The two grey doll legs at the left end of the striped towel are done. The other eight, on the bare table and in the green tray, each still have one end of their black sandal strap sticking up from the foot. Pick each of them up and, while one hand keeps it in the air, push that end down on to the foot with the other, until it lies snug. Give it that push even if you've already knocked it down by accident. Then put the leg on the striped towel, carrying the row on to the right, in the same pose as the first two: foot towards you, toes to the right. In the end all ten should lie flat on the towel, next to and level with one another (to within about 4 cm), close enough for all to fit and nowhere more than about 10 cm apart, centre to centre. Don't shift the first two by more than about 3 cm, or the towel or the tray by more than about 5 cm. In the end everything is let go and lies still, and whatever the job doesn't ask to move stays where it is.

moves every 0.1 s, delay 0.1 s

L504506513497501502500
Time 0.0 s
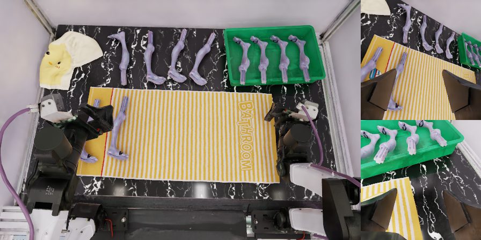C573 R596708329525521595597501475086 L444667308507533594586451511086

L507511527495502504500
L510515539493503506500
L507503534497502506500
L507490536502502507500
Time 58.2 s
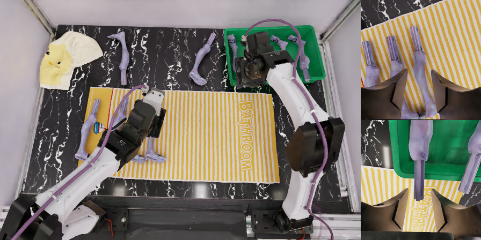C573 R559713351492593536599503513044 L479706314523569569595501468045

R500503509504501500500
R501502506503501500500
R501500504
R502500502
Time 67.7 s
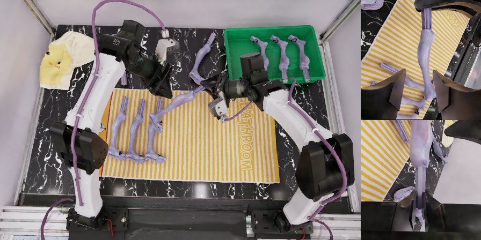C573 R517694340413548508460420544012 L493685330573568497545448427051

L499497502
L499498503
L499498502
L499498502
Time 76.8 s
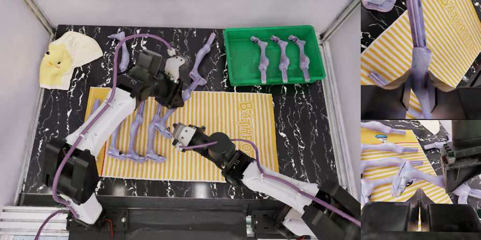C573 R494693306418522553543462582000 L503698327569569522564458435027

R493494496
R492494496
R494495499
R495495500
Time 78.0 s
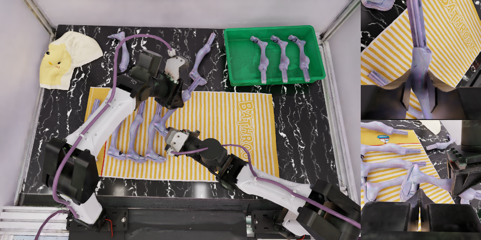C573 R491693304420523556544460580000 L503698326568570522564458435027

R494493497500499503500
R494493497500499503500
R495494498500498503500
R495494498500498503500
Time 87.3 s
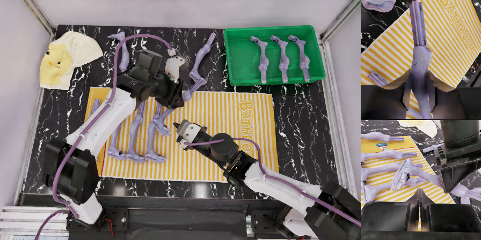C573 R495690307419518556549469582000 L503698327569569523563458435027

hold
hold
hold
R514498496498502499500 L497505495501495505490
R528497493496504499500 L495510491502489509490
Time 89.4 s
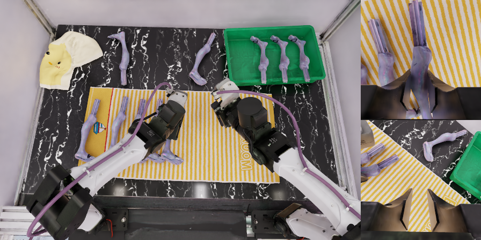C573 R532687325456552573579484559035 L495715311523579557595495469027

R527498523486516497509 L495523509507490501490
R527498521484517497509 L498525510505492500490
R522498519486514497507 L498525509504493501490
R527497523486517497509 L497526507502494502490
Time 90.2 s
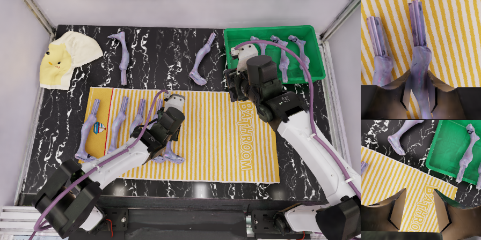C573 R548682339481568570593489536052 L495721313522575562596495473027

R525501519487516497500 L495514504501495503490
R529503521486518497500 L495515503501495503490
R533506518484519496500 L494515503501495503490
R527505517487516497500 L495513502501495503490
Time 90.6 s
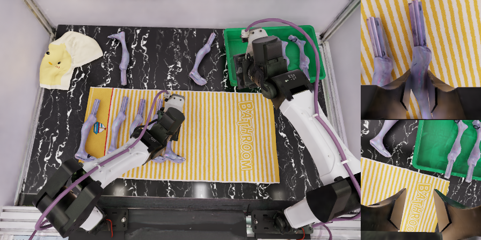C573 R555680347493576565597489523052 L495723313520575563596496474027

R532510517486518496500 L496507502501496502490
R535514513484519496500 L499501502
R529512513487516496500 L500499502
R530518512488516496500
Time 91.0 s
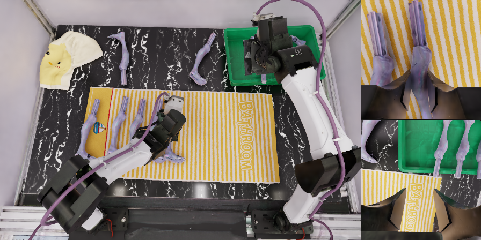C573 R564679355504581559599488508052 L494725314517575564597498477027

R527523504487514496500
R523520506489513497500
R518517506492510498500
R515518502493508498500
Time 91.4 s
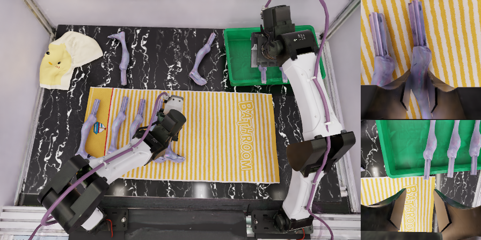C573 R571684358512585551599486499052 L494725314517575564597498478027

R512517501494506498500
R509515504496505499500
R508514506497505499500
R508515506497505499500
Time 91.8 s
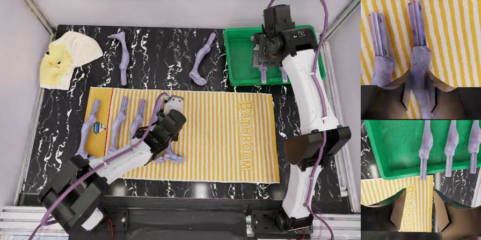C573 R573687358514587547599485497052 L494725314517575564597498478027

R507514507498504499500
R507513507498504499500
R506513506498504499500
R506510506499504500500
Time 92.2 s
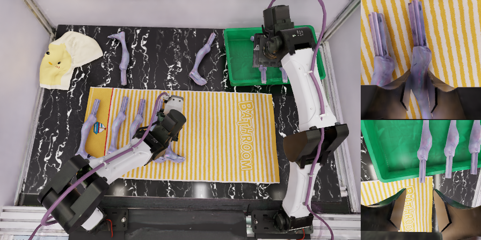C573 R574689360515588546599485496052 L494725314517575564597498478027

R505509504499504500500
R504506503499503500500
R504506503499503500500
R503506503499503500500
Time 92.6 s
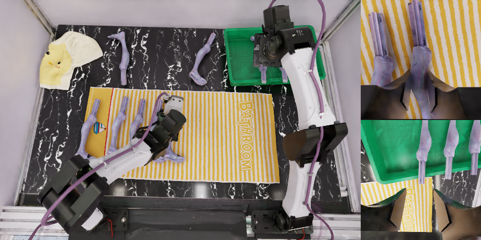C573 R574690360516588545599485496052 L494725314517575564597498478027

R503506503499503500500
R503506502
R503505500
R502503499
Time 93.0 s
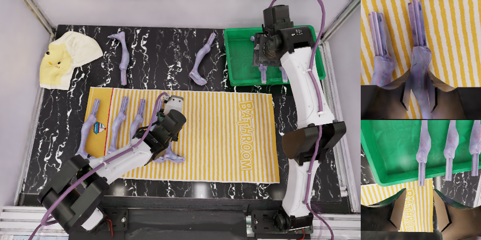C573 R575692361516588545599485494052 L494725313516575564597498478027

hold
hold
hold
hold
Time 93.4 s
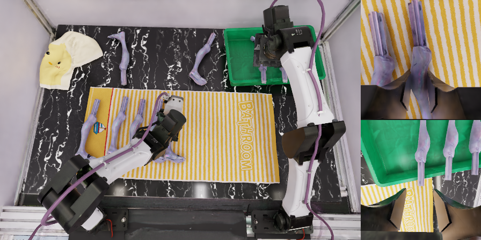C573 R575692360517588544599484493052 L494725313516575564597498478027

hold
L501499501500501499519
L501499501500501499520
L501499501500501499518
hold
L499499502
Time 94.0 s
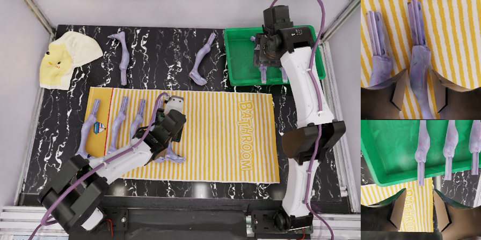C573 R575692360517588544599484493052 L495725313518575563597497477046

L499499502
L499499501
R501514504500500497492 L499486497
R503528508501500495492 L498473493
R504539510501500493494 L497463490
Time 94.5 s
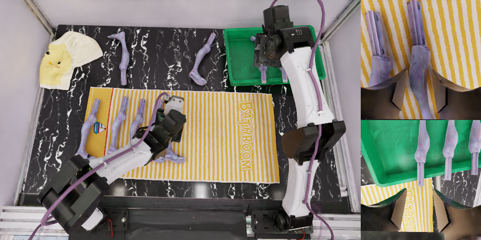C573 R576694361519588544598483492044 L494725313517576563597497477046

R506545511501499493500 L496459490
R506538515504499494500 L496464489
R505525516506499496500 L494480488
R505523514505498497500 L492492490498498503500
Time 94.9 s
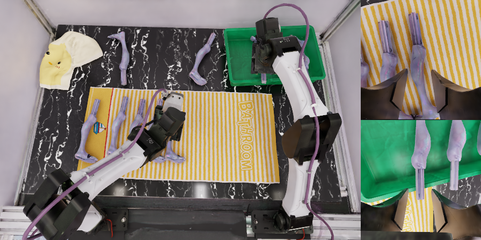C573 R578708362524588542597477492044 L495713311520573565597495475046

R505524513504498498500 L493497492498498503500
R506525510502498499500 L495497495499498502500
R508526508 L496495497
R507520505 L497494499
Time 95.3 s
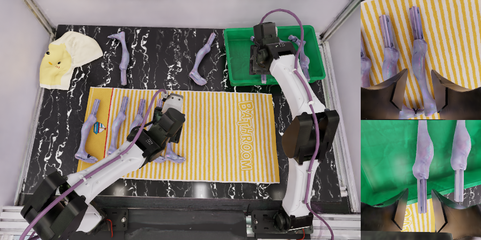C573 R579713365524586545597477492044 L494713310519576563597497475046

R505515503 L497494499
R502510501 L498494500
R500508500 L498494501
R501508499 L499496501
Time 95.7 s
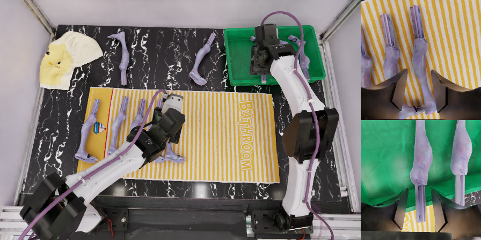C573 R580714366524586545597477492044 L493712309518575563597497475046

R501509498
R501508498
R500505499
R500501500500500500460
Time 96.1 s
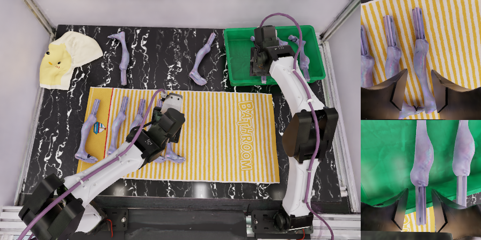C573 R580716365525586545597476493044 L493712309517575564597497477046

R500500500500500500460
R500501500500500500469
R499501500500500500487
R500501500500500500487
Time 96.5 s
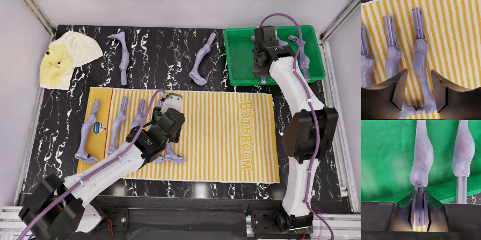C573 R580716366525586545597476493014 L493712309517575564597497477046

R499501499500500500487
R499490500501500501490
R500479500
R499464500503499501490
R499450500505499501490
R499446503506499501490
R498436504508498501490
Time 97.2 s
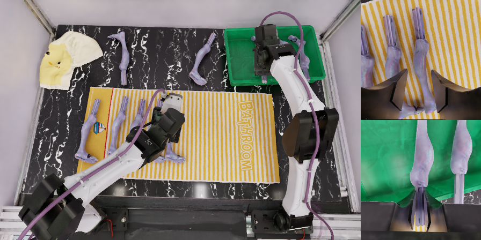C573 R581713365525587544597475494013 L493712309517575564597497477046

R497427503509497501490
R497428501509496502490
R492433496507491502490
R487439492505486503490
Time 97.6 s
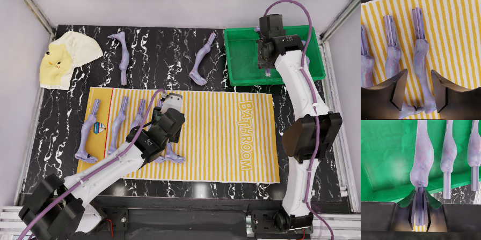C573 R580701367523585548597476496013 L493712309517575564597497477046

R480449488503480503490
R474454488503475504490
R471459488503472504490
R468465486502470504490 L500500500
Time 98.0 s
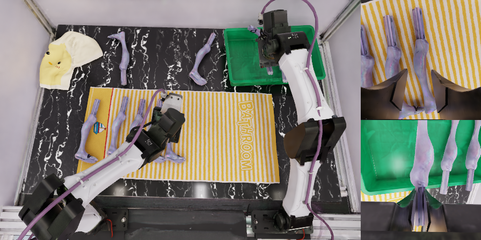C573 R577696364513587548597478513010 L493712309517575564597497477046

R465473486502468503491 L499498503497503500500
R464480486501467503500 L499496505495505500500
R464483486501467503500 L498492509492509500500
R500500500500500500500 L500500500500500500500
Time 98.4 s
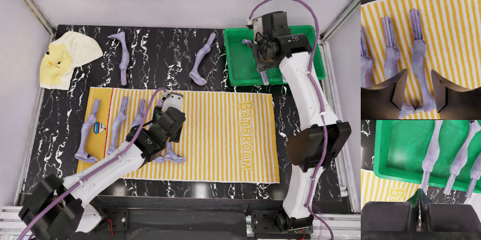C573 R569696361499589545590481540000 L494709311521575563596495474046

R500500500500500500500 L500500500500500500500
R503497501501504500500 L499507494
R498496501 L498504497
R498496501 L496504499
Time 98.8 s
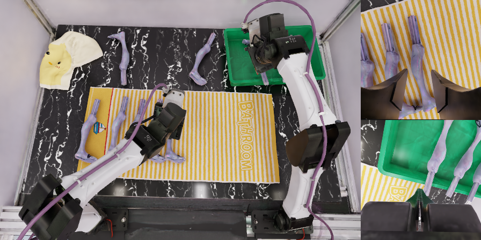C573 R569696360498589545589481541000 L495708311521575563596495473046

R498496501 L495504499
R504499505504507504540 L495504499
R509502509506513508540 L495504499
R514505512509519511540 L496504499
R517498514512522513514 L497504498
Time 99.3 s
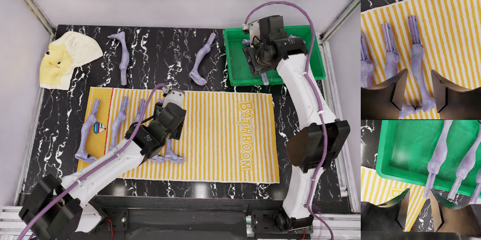C573 R571702361499590544592484535042 L495708311521575563596495473046

R515489517515523514510 L497504498
R512480520518522514500 L498503498
R508481523518519513500 L498501500
R506488523517516511500
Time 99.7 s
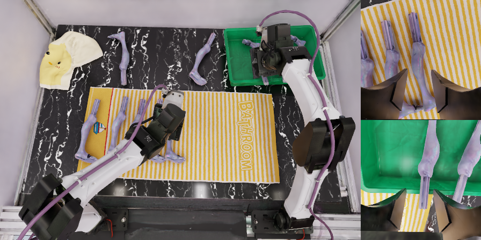C573 R577708363501587550599491514051 L494709311521576562596495474046

R503499522513511508500
R500507520511507506500
R499510520509504504500
R499516519507502503500
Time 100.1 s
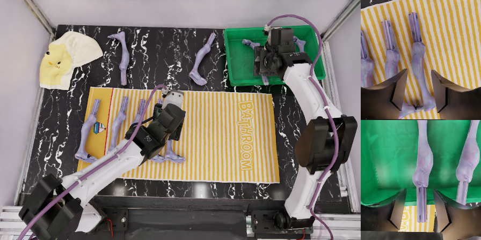C573 R578712367501582557600495505051 L494709311520576562596495474046

R500519516504502502500
R500520513503501502500
R500512509502501502500
R500504507503501502500
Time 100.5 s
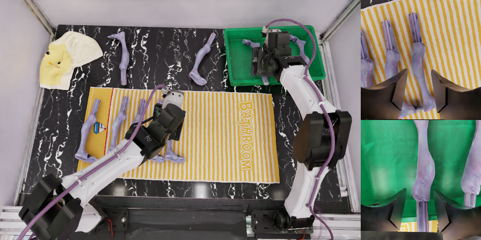C573 R578719370502582558600495504051 L494709311520575562596495474046

R499497506503501502500
R499496505503501502500
R499496503
R499497502
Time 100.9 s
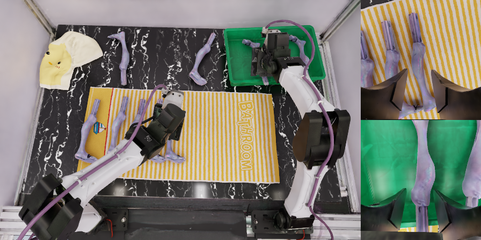C573 R579719371502581559600495504051 L494709311521575562596495474046

R499497502
R499497501
R499497501501500501460
R499497501500500501460
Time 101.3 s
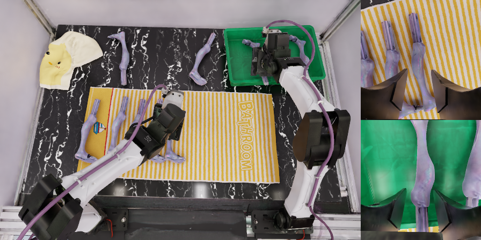C573 R579719371501580560600496503041 L494709311521575562596495474046

R499497500500500500460
R499497500500500500471
R499497500500500500471
R499497500500499500471
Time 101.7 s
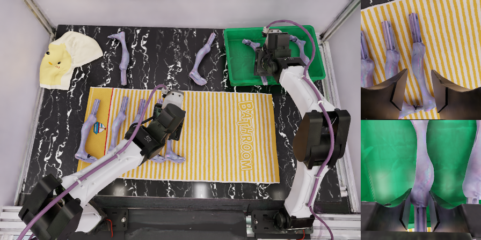C573 R579719371501580560600497503030 L494709311521575562596495474046

R499489500
R499480500
R500471500
R500464501
R500467503
R500473503503500500490
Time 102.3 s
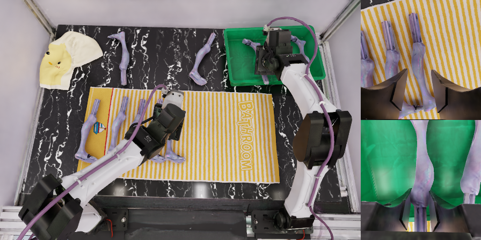C573 R578715371501582557600497503030 L494709311521575562596495474046

R500479503503500500490
R500481503504500500490
R500479505505500500490
R500479507505500500490
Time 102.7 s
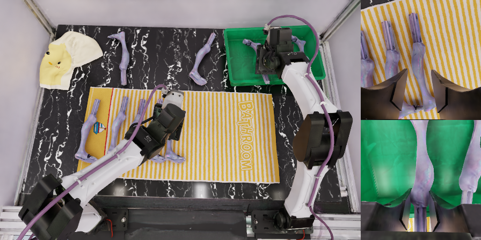C573 R578715370501583556600497503030 L494709311521575562596495474046

R500479506505500500490
R500480506505500500490
R500485504504500500490
R500491502
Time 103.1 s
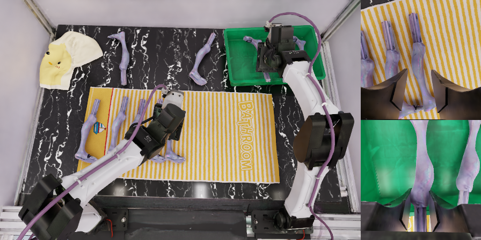C573 R578711371501581559600497503030 L494709311521575562596495474046

R500498502
R500503501
R500504501
R500504501
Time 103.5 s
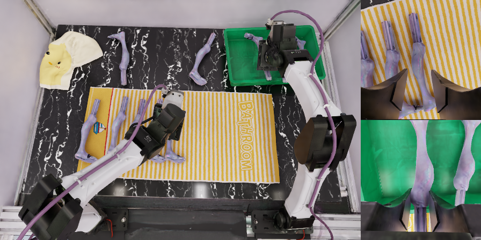C573 R578709372501580560600497503030 L494709311521575562596495474045

R500504501
R500504501
R500504501
R500503501
R500504501
R500503501
R500503501
R500504500
R500504500
R500503500
R501504499
R501504499
R500489499
R499474499499499500490
